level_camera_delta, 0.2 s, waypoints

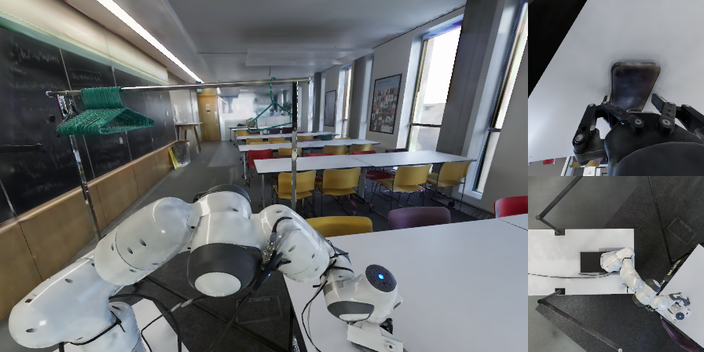R 318 713 545, 13 93 33, -92 -1 39, 87. Camera 721, -1 29 96, 100 3 0

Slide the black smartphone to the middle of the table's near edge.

R506505500498502501501
